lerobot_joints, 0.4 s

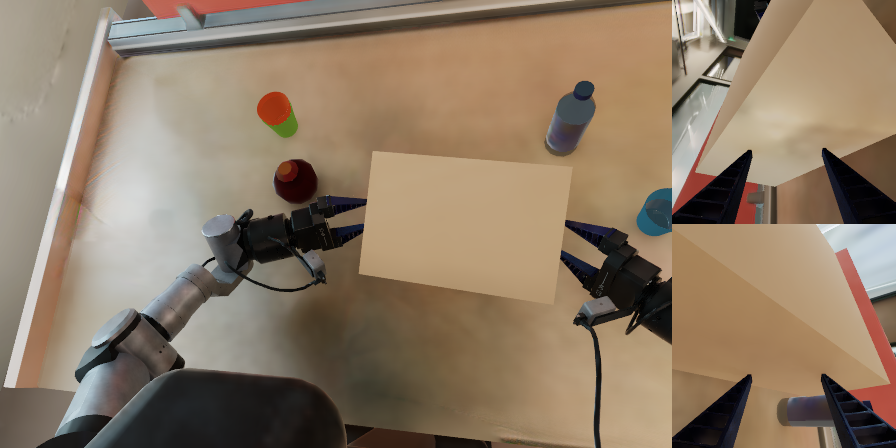R joints -11 -56 19 -52 -158 67 80, 401 -343 135, 60 77 -24, 43 -5 90, 70. L joints -40 32 -46 -50 156 54 -74, 448 2 133, 25 -96 -12, -31 4 -95, 71. Camera 159 -167 993, 29 25 -92, 7 -97 -24
{"right_j1.pos": -11.3, "right_j2.pos": -56.0, "right_j3.pos": 19.2, "right_j4.pos": -52.2, "right_j5.pos": -157.6, "right_j6.pos": 66.5, "right_j7.pos": 79.9, "right_grip.pos": 68, "left_j1.pos": -39.6, "left_j2.pos": 31.8, "left_j3.pos": -45.8, "left_j4.pos": -50.3, "left_j5.pos": 155.7, "left_j6.pos": 53.7, "left_j7.pos": -74.3, "left_grip.pos": 69}

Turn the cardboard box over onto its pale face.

{"right_j1.pos": -12.9, "right_j2.pos": -56.3, "right_j3.pos": 20.5, "right_j4.pos": -51.3, "right_j5.pos": -156.9, "right_j6.pos": 64.2, "right_j7.pos": 83.2, "right_grip.pos": 68, "left_j1.pos": -42.1, "left_j2.pos": 28.5, "left_j3.pos": -47.8, "left_j4.pos": -48.7, "left_j5.pos": 155.0, "left_j6.pos": 50.0, "left_j7.pos": -77.5, "left_grip.pos": 68}
